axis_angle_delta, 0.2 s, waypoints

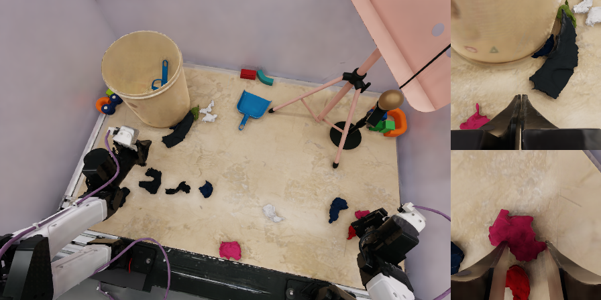R 236 -437 29, 54 -51 -67, -66 -75 4, 38. L 357 316 76, 93 -16 -32, -16 -99 0, 0. Camera 150 5 751, 32 7 -94, 19 -98 0

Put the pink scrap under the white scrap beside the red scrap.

right position: 0.5 0.0 -0.3; rotation: 0.08 -1.00 0.01 2.3; gripper: 0.0
left position: 0.0 0.0 0.1; rotation: 0.14 -0.99 -0.06 0.1
